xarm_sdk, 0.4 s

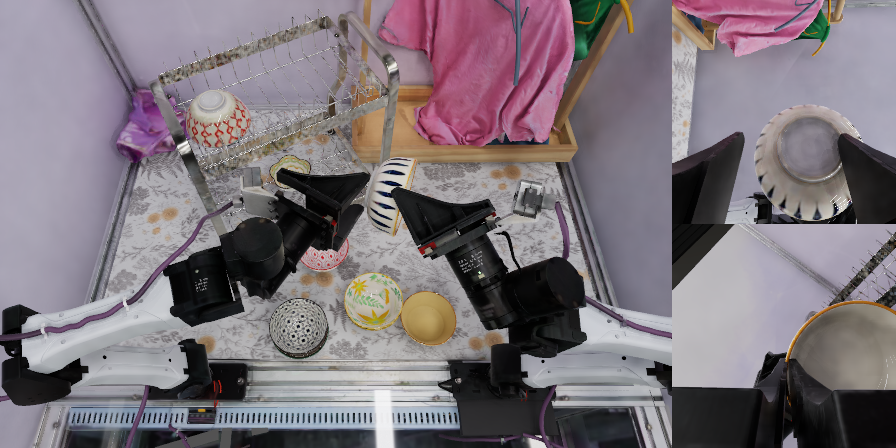R 143 -69 478, 82 46 34, 50 -28 -82, 3. L 185 -7 415, 84 -54 -4, 1 -5 100, 77. Camera -181 12 965, 50 1 -87, 0 -100 -1
right.set_servo_cartesian([143.2, -68.7, 478.0, -67.6, -27.3, -71.7])
right.set_gripper_position(30)
left.set_servo_cartesian([184.9, -6.5, 414.7, 92.2, -2.2, 57.5])
left.set_gripper_position(710)

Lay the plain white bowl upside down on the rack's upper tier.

right.set_servo_cartesian([142.7, -67.3, 477.7, -67.6, -27.7, -71.6])
right.set_gripper_position(0)
left.set_servo_cartesian([180.4, -12.7, 429.1, 90.1, 0.0, 55.9])
left.set_gripper_position(723)
